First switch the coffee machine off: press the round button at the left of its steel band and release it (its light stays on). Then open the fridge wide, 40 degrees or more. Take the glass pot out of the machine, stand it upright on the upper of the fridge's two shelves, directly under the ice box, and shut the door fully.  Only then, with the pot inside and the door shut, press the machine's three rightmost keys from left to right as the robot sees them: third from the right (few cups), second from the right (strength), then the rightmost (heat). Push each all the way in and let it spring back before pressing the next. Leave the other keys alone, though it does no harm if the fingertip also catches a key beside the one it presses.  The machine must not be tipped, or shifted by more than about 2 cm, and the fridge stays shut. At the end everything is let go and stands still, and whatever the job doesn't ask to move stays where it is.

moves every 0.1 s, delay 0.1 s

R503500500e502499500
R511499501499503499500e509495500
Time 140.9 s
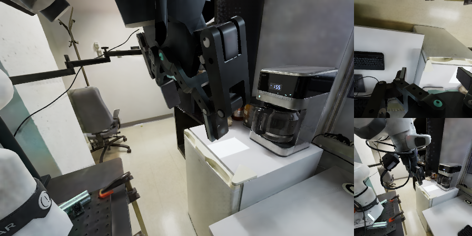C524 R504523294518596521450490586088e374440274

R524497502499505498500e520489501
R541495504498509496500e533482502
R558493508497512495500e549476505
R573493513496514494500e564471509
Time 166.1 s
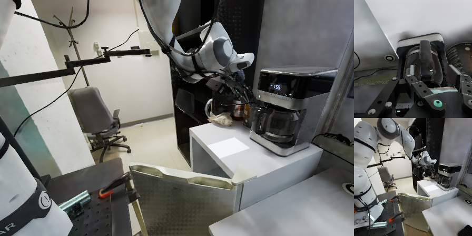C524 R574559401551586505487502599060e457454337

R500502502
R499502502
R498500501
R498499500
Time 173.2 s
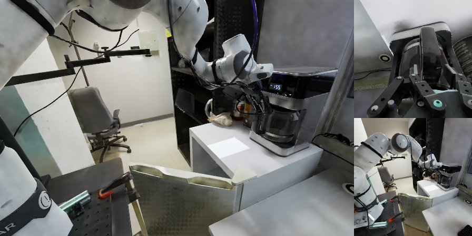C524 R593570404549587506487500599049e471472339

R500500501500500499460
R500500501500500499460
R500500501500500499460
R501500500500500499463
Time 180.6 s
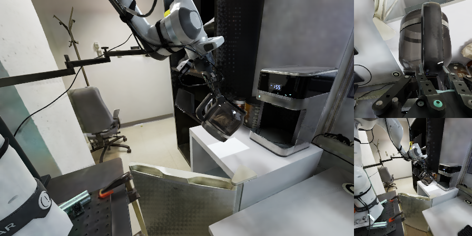C524 R537546397540592501491502600031e438435320

R449502499503501497490
R448506500504501497490
R449508501504501497490
R452510502504501496490
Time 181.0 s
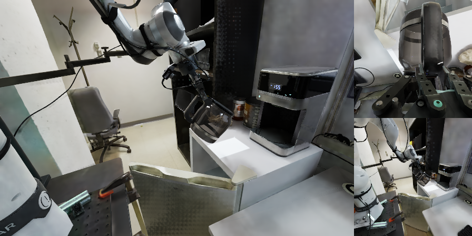C524 R524548398543590501493502600031e433432317

R451514503503501497490
R451517504503500497490
R454518504503500497490
R456522505503500497490
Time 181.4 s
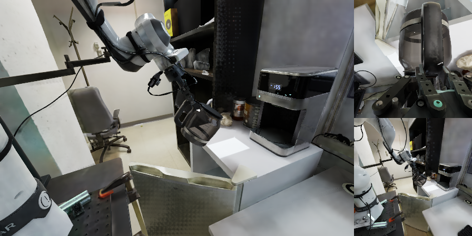C524 R512553399547589500495502600031e430431316

R457525505503501497490
R461526505503501498490
R463532506503500498490
R465537507502500499490
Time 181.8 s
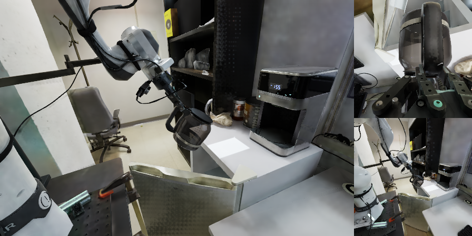C524 R501559400550586500497501600031e428432318

R467538507502500499490
R469541508502500499490
R470543509502500499490
R473542508501500499490
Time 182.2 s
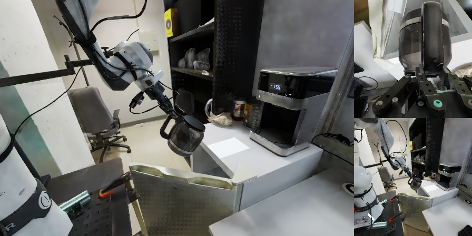C524 R493569402553585501498500600031e429434324

R475544509501501500490
R477546511501501499490
R480544511
R482547511500500499490
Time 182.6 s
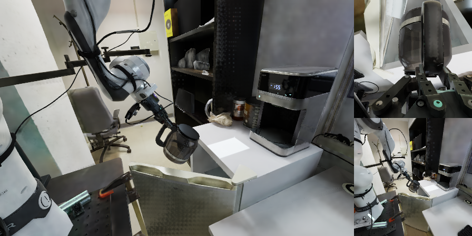C524 R486581403555584500500500600031e430438333

R484549510500501499490
R486547509
R488549508500501498490
R491551507
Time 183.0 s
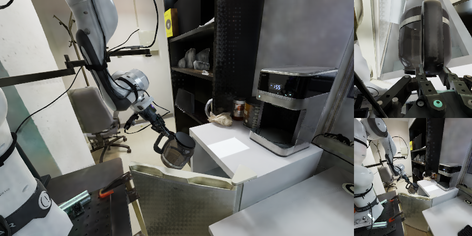C524 R482594405556583500501499600031e431445343

R493548506499501497490
R496550505499501497490
R499551505498501497490
R501548504498501497490
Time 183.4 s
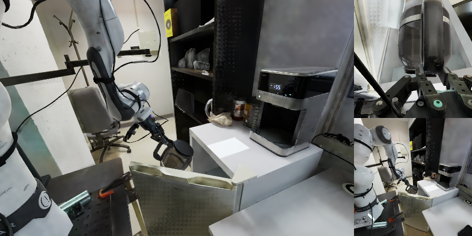C524 R480607408557582499503499600031e432454352

R505550503498501496490
R508550502498501496490
R510548501498501496490
R514548501498501496490
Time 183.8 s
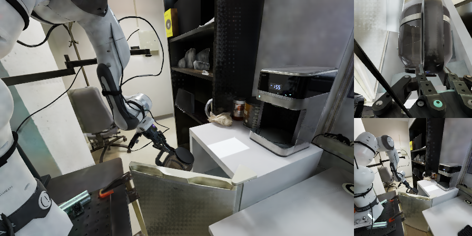C524 R481621409559581497505500600031e433466361

R517548501498501496490
R518545501498500496490e494546522
R521545501498500496490e495548520
R523545501498500496490
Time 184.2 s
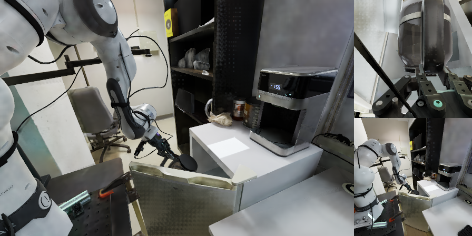C524 R487633410562579495507501600031e434478367

R521542501499501497490
R524542500499501498490
R528542500499502498490
R524536499e501541508
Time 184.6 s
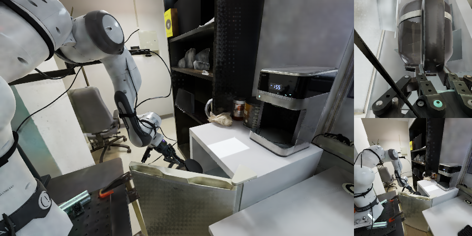C524 R494643412565576494508501600031e435490370

R524534498499502499490e501540506
R522530498
R519527498498500499490
R512521498
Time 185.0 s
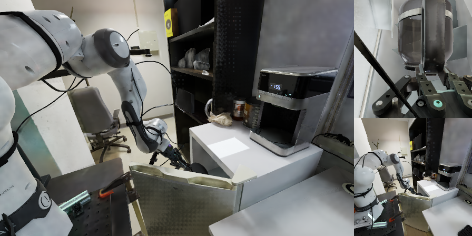C524 R502651412567574493511499599031e437500372

R510518497
R509516496
R510514495498499501490e497517501
R509513493e496516502
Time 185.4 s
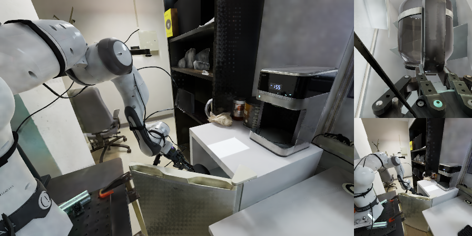C524 R506655414568573494511499599031e438506372

R508513493
R506512494
R504512495497499501490
R504511495
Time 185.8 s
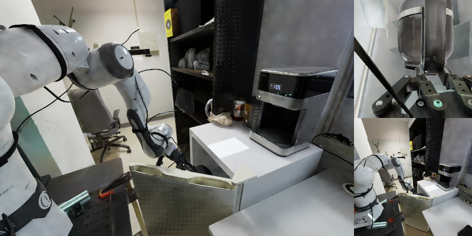C524 R509657414569573494512498599031e438509372

R502509494e493510502
R501508493497499501490e493508502
R500506492497499501490
R498505493497498501490
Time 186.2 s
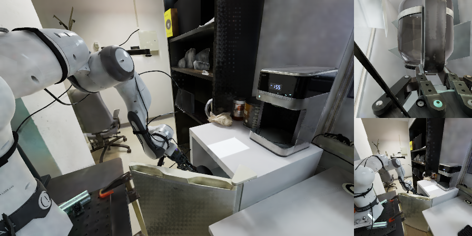C524 R511658414569572493512498599031e438511372

R497505493497498501490
R497504492497498501490
R497504492
R497502493
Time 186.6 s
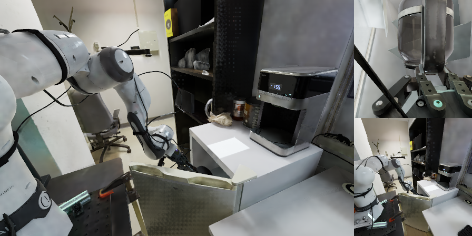C524 R511659414569572493511499599031e437512372

R498500495
R499499497
R500498498
R500498499
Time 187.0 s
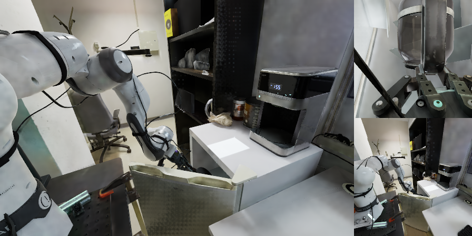C524 R510660413568572493510501599031e436513372

R499498499
R499498499
R499498500
R499498500
R499497500
R499498500
R499498500
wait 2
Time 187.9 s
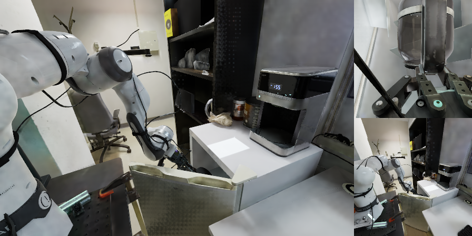C524 R510659412568573492510501599031e436512372

hold
hold
hold
hold
hold
